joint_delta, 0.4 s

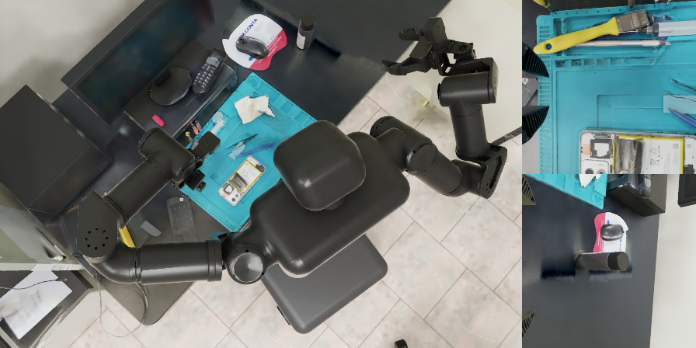R joints 36 -25 -78 -151 -27 71 71, 259 -440 248, 74 32 -59, 38 -93 -2, 94. L joints 63 123 60 -135 96 75 5, 284 227 86, 0 1 -100, -96 -28 0, 29. Camera -36 206 1445, 16 -12 -98, -57 -82 0

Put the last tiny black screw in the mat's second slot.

done
